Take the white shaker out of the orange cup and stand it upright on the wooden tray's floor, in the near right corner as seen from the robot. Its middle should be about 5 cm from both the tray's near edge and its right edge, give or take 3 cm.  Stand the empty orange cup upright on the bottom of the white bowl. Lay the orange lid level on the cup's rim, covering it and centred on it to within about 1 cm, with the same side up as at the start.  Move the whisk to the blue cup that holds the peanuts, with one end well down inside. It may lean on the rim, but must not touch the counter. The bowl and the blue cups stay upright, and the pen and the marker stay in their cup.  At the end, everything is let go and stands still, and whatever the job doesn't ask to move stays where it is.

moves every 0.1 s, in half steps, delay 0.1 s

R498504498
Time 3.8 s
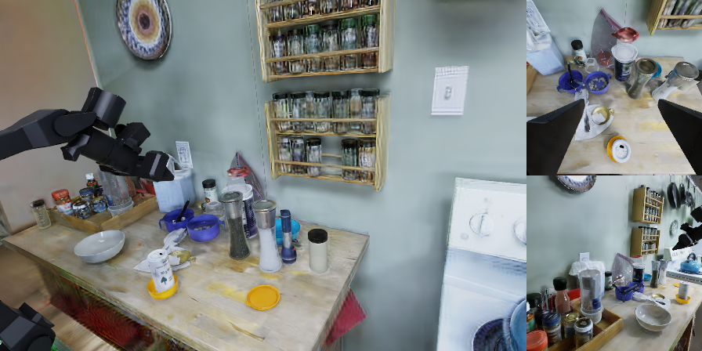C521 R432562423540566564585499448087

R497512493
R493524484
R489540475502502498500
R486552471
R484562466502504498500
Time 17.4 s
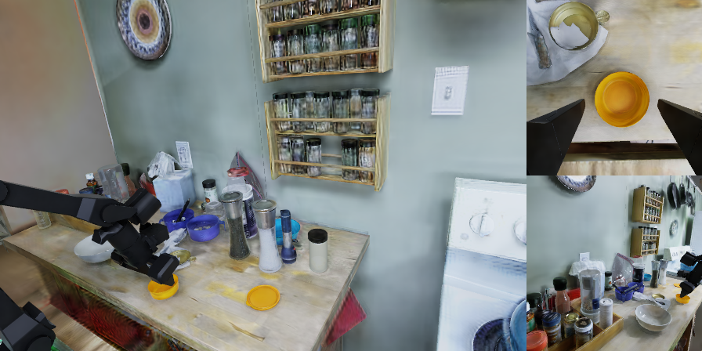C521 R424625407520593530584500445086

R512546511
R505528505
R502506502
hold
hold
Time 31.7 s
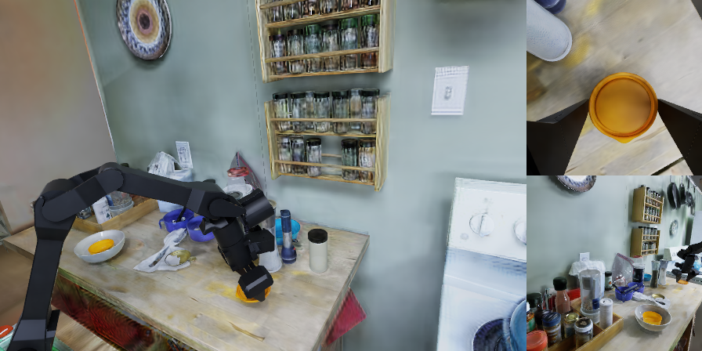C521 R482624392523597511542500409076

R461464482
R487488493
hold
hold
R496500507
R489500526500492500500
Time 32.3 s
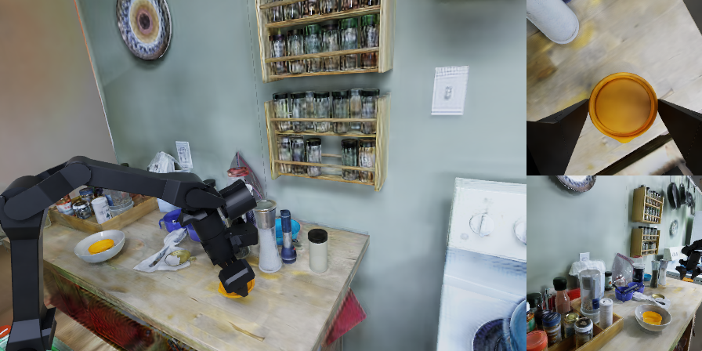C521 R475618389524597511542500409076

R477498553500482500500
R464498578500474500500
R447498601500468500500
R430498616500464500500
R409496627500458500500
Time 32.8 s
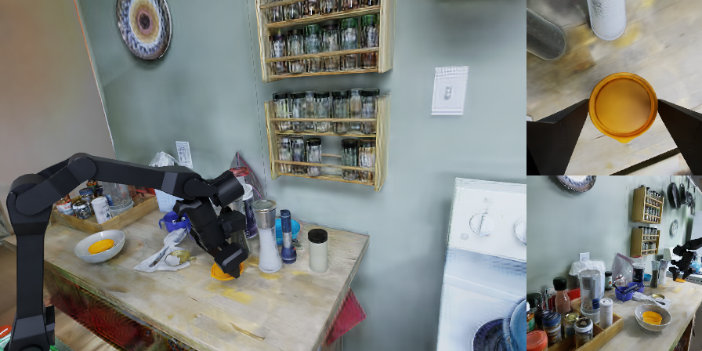C521 R466618406521597515559500419076

R390496629500452500500
R372496629500450500500
R353496621500448498500
R337498612500446498500
R325498597500446500500
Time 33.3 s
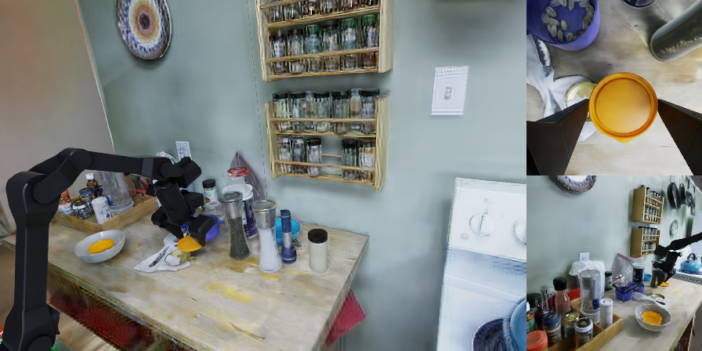C521 R435617438513597522587500451076

R319498580502446500500
R317498559502448500500
R320498541500452500500
R332496525500456500500
R347498512500460500500
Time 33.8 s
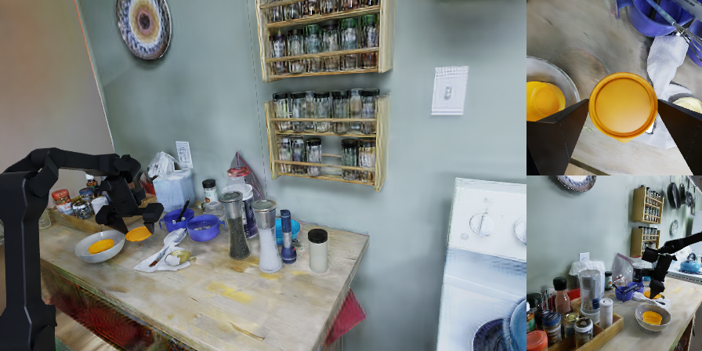C521 R390617454502597526600500494076

R367498502500464500500
R391498496500472500500
R422500492500480500500
R455500493500488500500
R482498496
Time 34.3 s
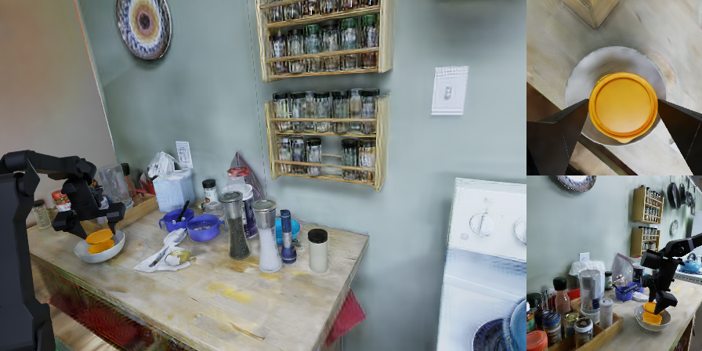C521 R362617454495597525598500520076

hold
hold
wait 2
R499512504
R498538508
R499546506
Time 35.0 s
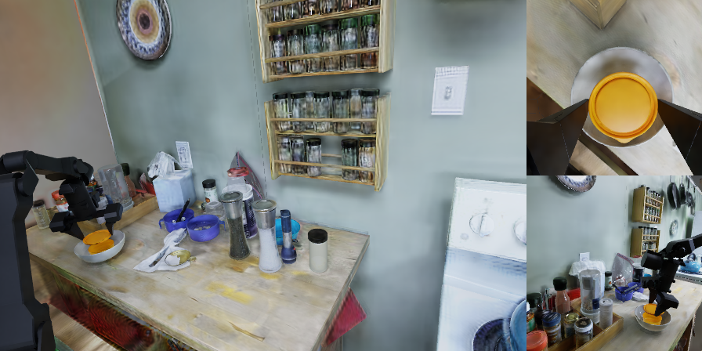C521 R361619454495597525598500521076

R500528502
R500506502
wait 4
R500502500
R500504500
R500508498
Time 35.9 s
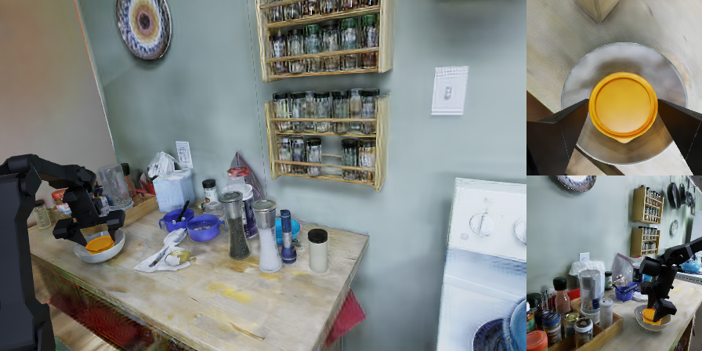C521 R361624455495597525598500521076

R500506500
R500508500
R500508500
R500500500
R500500500
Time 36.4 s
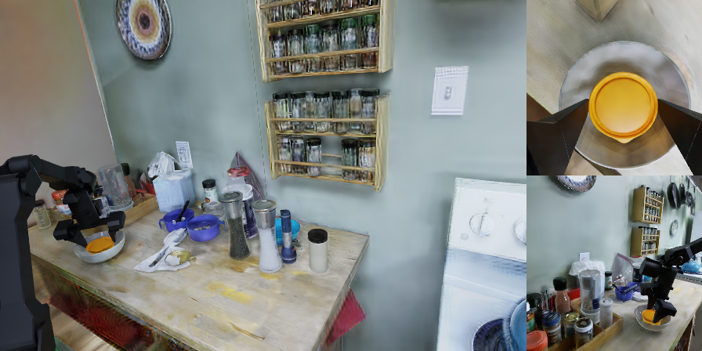C521 R361625455495597526598500521076

hold
hold
hold
R500502500500500500514
R500500500500500500511
R500498498500500500507
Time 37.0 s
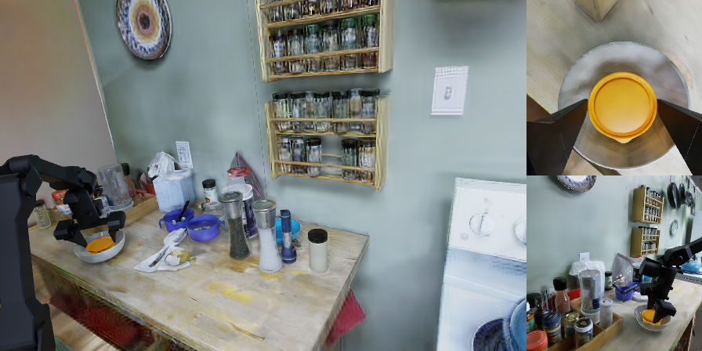C521 R361625455495597525598500520084

R500494500
R500478500
R500462500
R500444502
R500438502
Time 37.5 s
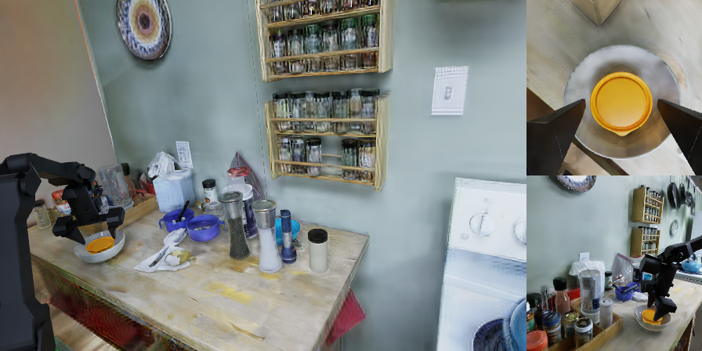C521 R361620455495597525598500520086

R500460502
R500486500
hold
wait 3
R511498504
R543496519502498502500
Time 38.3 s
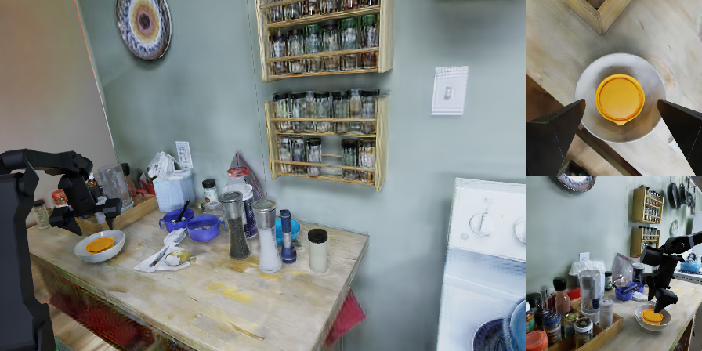C521 R361614455495597525598500520086

R587492534503496505500
R628488542505492505500
R655486540507492504500
R669484530511492504500
R670484518514492503500
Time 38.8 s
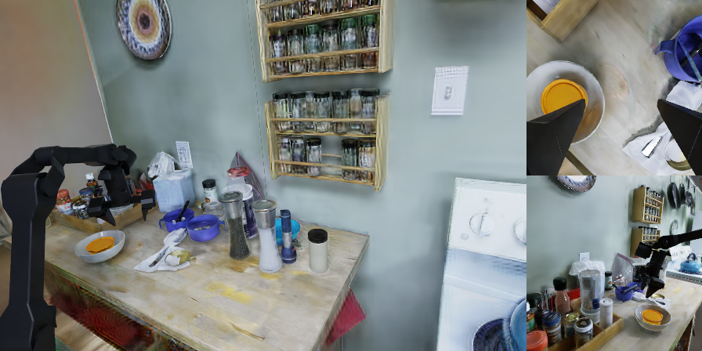C521 R389612463490595529597503525086

R658484505514492501500
R625486497511494498500
R576492495506496499500
R529498498
hold
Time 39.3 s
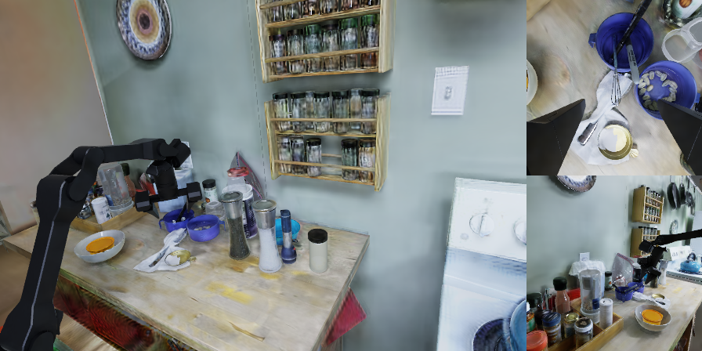C521 R420609464487592536595502530086

hold
hold
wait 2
R495508503500500500495
R493516505500500500495
R493518505500500500490
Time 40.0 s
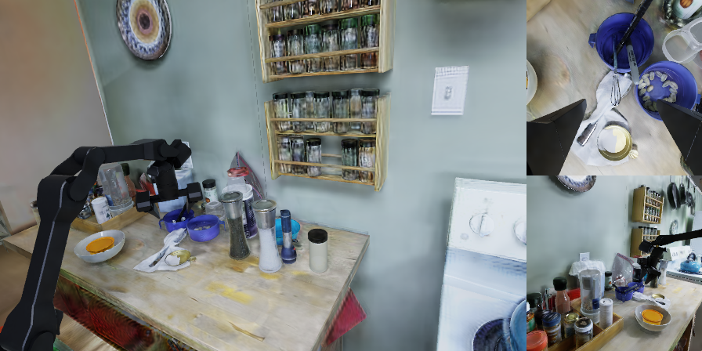C521 R419610464487592537595502530080

R495516505500500500490
R495514505500500500490
R495512505500500500490
R495512503500500500490
R495512503500500500490
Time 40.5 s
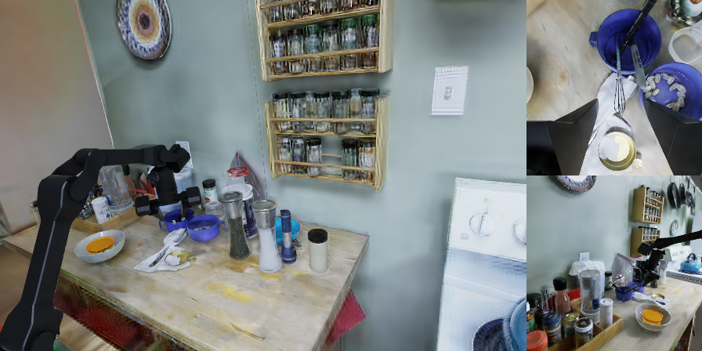C521 R417614465486592537595502530055

R497510504500500500490
R499510504500500500490
R499508504500500498490
R499508504500500498490
R500508502
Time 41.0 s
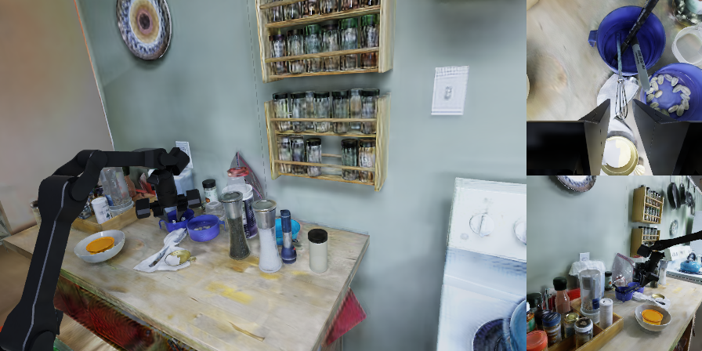C521 R417616466487592537595502530029

R499506504500500500496
R499508504500500500495
R499508504
R499508504
R497508504
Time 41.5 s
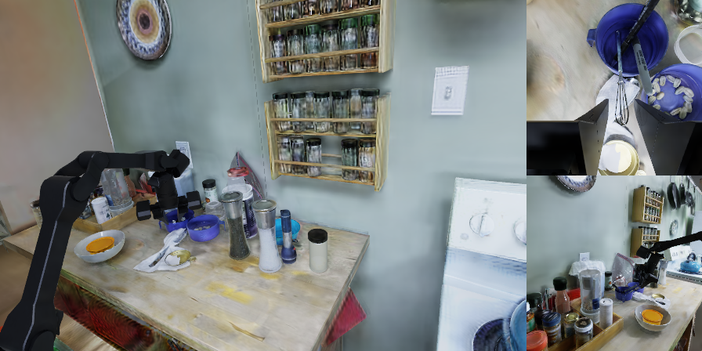C521 R417618467487592537595502531029

R499508504
R500506502
hold
hold
hold
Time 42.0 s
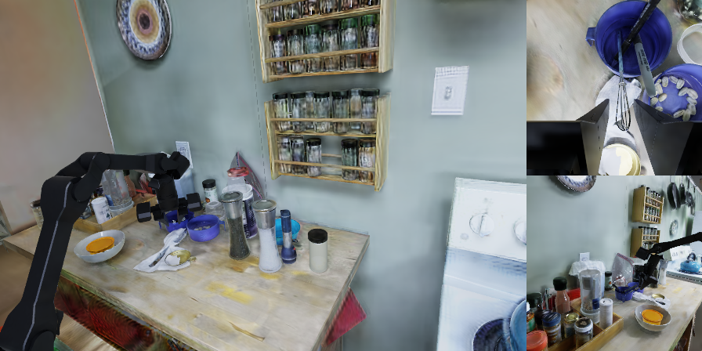C521 R416619467487592536595502531028

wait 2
R500498500500500500495
R500498500500500500495
R500498502500500500490
R500498502500500500490
R502502500500500500491
R500502498500500500495
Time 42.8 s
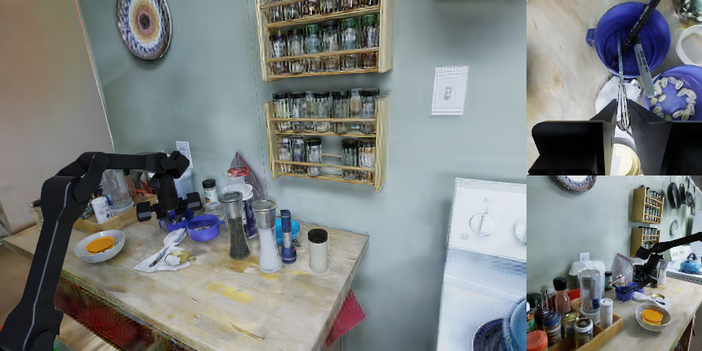C521 R416619467487592537595502530011

R500502498500500500495
R500502500500500502495
R500500500500500500495
R500498500500500500495
R500480500500500500505
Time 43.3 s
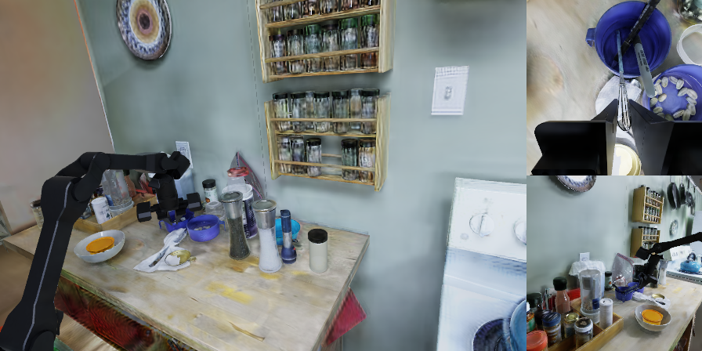C521 R416619467486592537595502530009

R500460500
R505430487
R508408473
R508436479
R502478492
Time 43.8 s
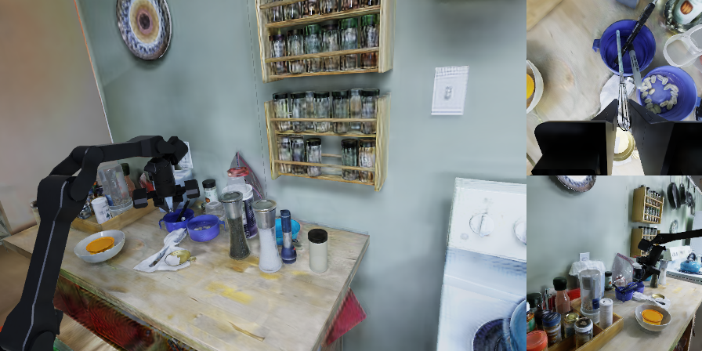C521 R418605464487592537595502530009

hold
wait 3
R502498498500504500500
R510502492498516500500
R520502484498532500500
R528502475498546498500
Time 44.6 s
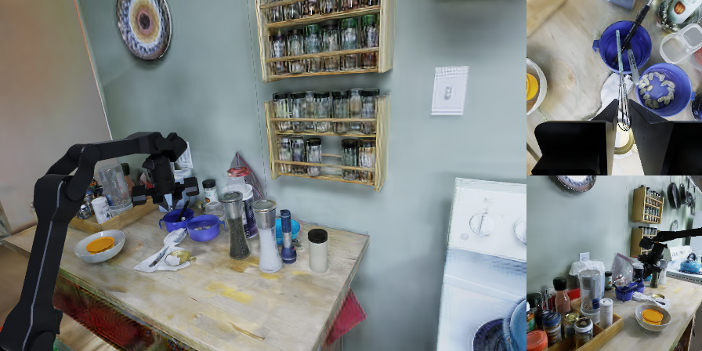C521 R418604463489592537597502524009

R531502468500556498500
R532504464502560498500
R530504461506560499500
R528502463506554499500
R522502470506542499500
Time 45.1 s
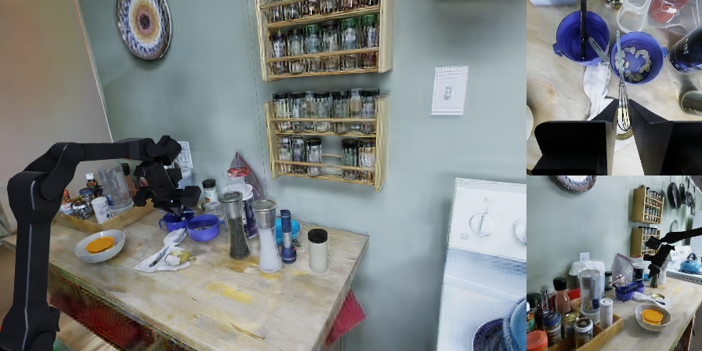C521 R426605455509592538597500476009

R514500480504526499500
R506500491502510500500
R503500496
hold
hold
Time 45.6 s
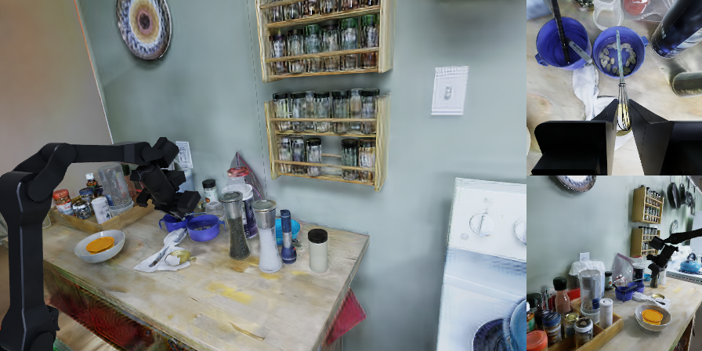C521 R429605451516591538592500461009

hold
R502516502
R507552504
R508580502502500498500
R507574497
R502536498
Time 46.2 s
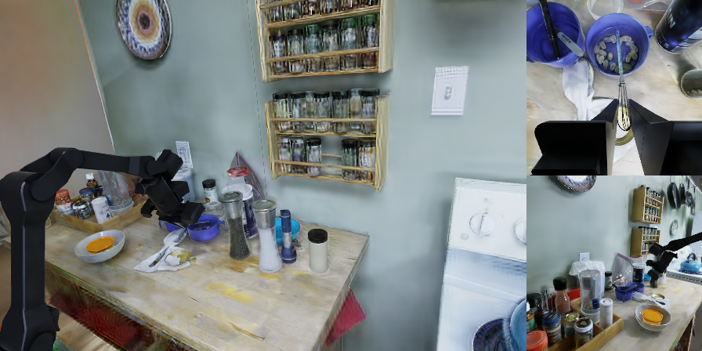C521 R430616451517591539592500461009

R502506500
hold
hold
hold
R500498500500500500534
R500498500500500500534
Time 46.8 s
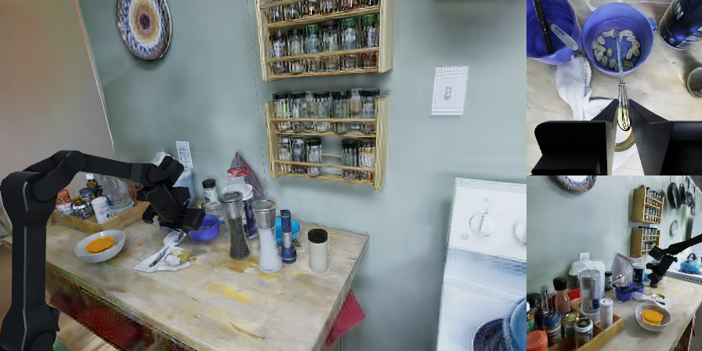C521 R430618451517590539592500461014

R500496500500500500523
R500494500
R500474500
R500454500
R492424480
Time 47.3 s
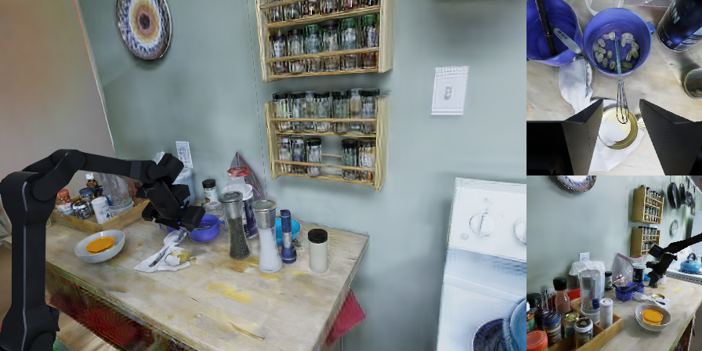C521 R430615451517590539592500461043

R484404458
R488434469
R496478489
hold
hold
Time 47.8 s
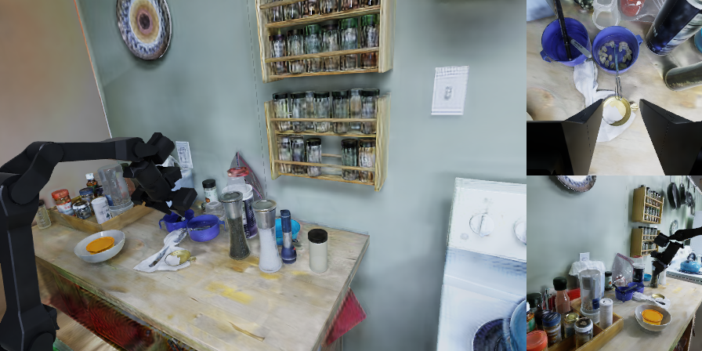C521 R428601446517590540592500461043

hold
hold
hold
hold
hold
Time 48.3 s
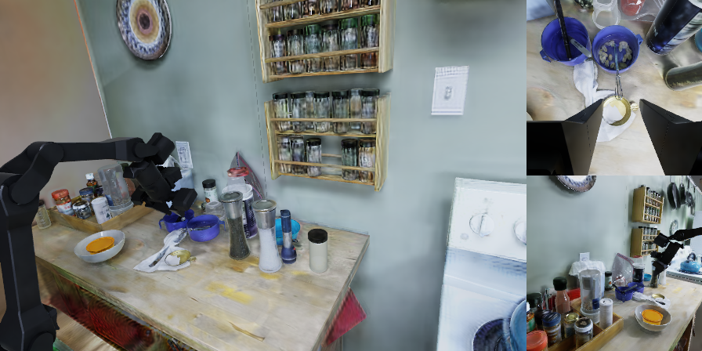C521 R428601446517590539592500461043

hold
hold
hold
hold
hold
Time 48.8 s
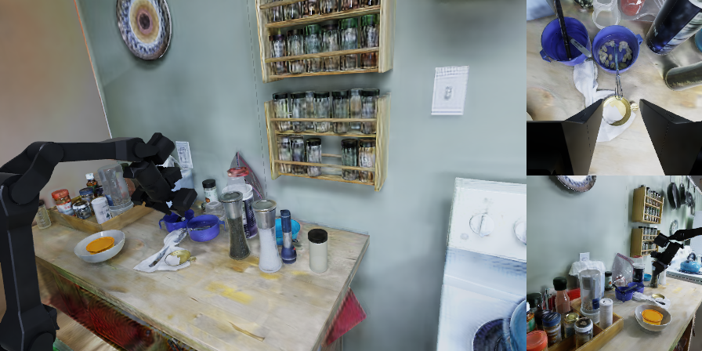C521 R428601446517590539592500461043

hold
hold
hold
hold
hold
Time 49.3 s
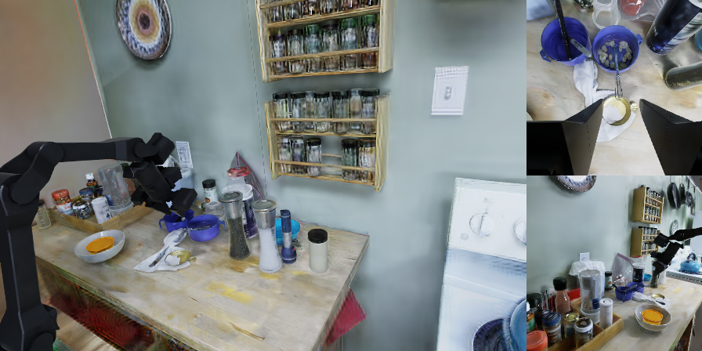C521 R428601446517590539592500461043

done
